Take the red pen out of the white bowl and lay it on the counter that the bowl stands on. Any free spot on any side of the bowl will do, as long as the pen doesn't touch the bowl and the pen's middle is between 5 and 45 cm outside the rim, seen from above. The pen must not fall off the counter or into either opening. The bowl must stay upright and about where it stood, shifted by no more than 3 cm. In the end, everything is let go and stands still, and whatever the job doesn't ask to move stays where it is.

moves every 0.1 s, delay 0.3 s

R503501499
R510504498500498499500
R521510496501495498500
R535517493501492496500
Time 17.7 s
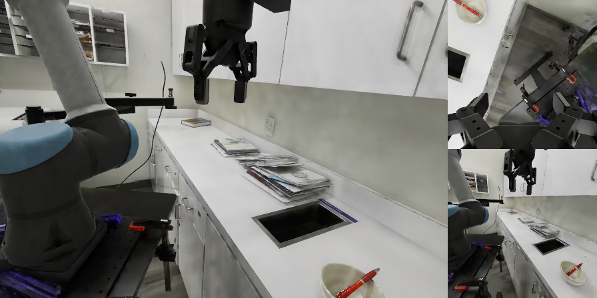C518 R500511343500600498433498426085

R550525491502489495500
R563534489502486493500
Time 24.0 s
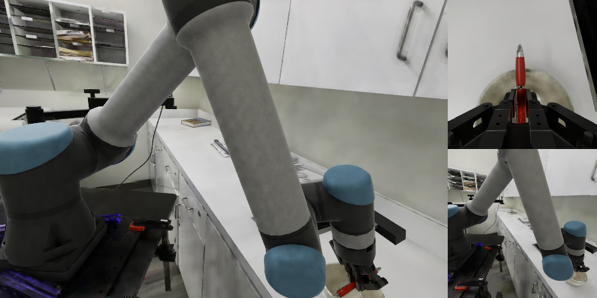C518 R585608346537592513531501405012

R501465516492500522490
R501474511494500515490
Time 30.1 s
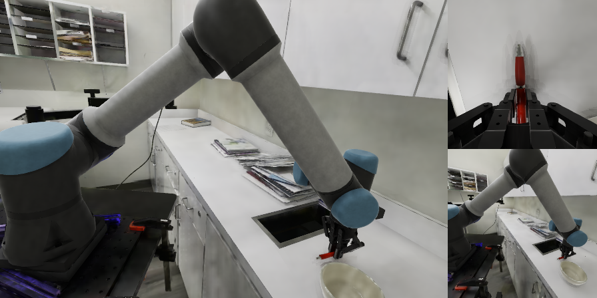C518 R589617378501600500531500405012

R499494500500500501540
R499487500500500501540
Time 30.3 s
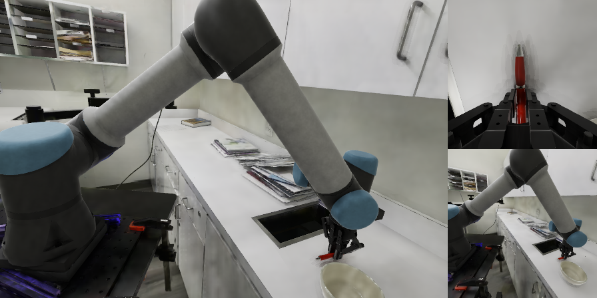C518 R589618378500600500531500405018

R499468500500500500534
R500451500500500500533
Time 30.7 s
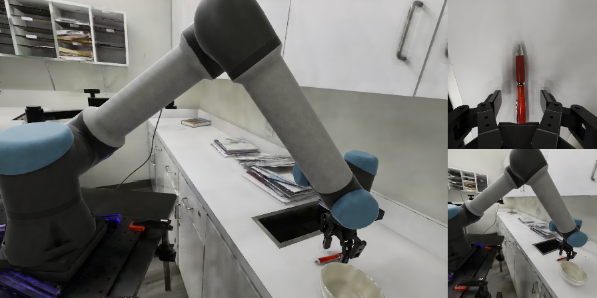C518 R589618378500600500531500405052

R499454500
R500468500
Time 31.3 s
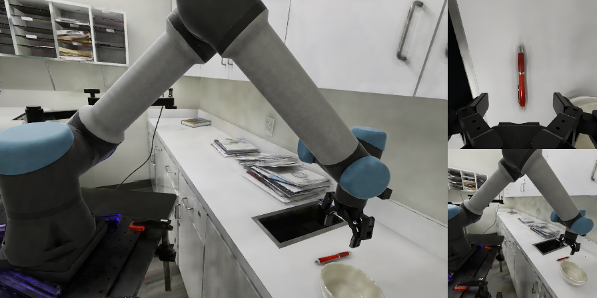C518 R588602378499600500531500405085

R501496500
R500498500
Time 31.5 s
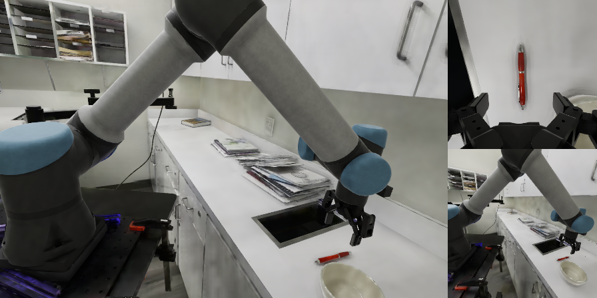C518 R588600378499600500531500405085

hold
hold
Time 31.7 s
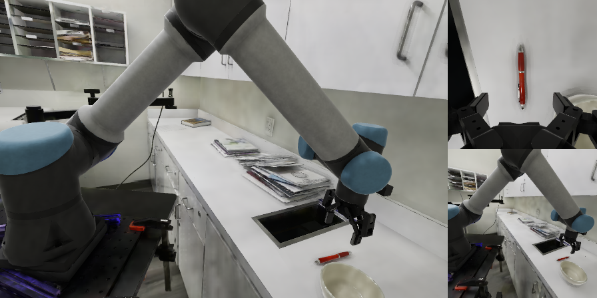C518 R588600378499600500531500405085

hold
hold
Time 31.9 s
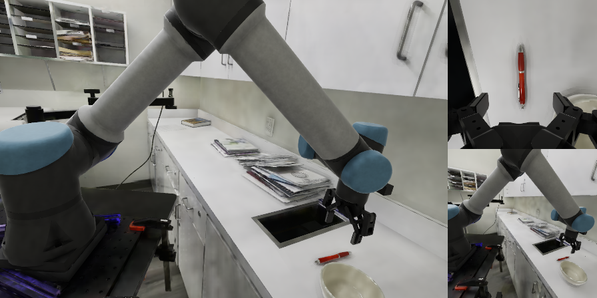C518 R589599378499600500531500405085

hold
hold
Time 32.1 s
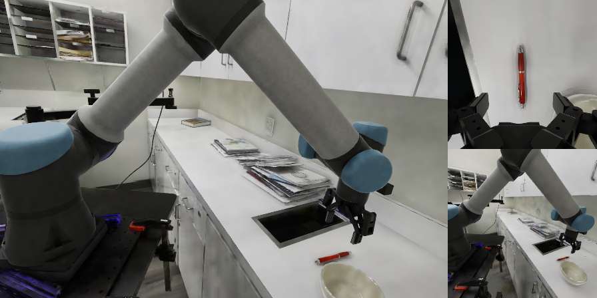C518 R589599378500600500531500405085

hold
hold
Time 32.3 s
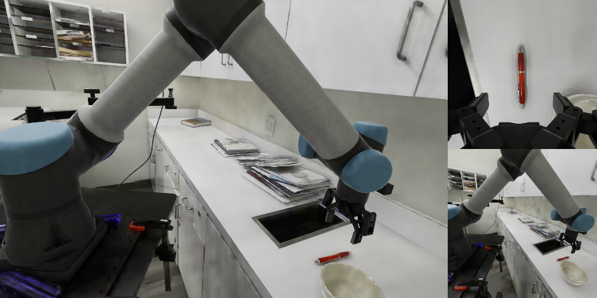C518 R589599378500600500531500405085

hold
hold
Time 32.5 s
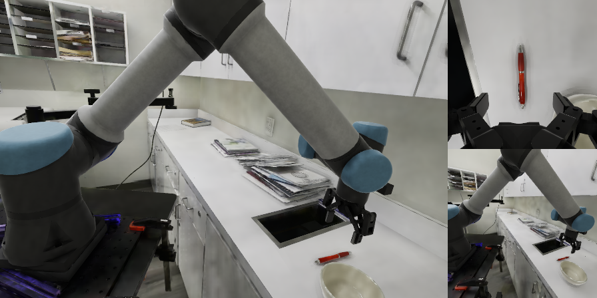C518 R589599378500600500531500405085

hold
hold
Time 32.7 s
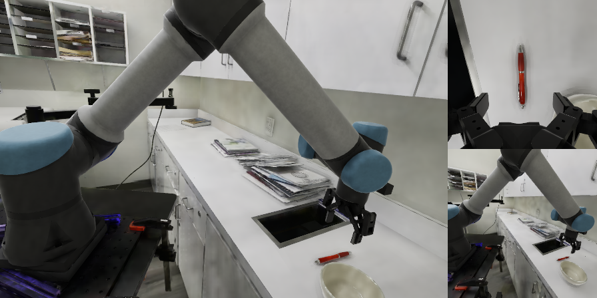C518 R589599378500600500531500405085

hold
hold
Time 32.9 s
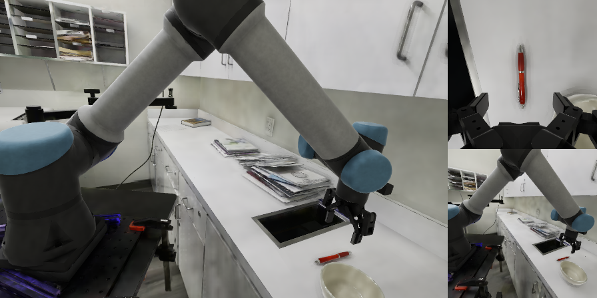C518 R589599378500600500531500405085

hold
hold
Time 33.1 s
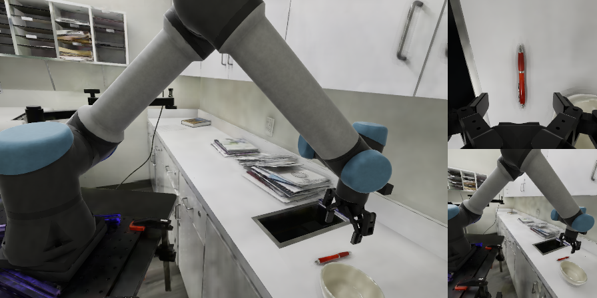C518 R589599378500600500531500405085

done
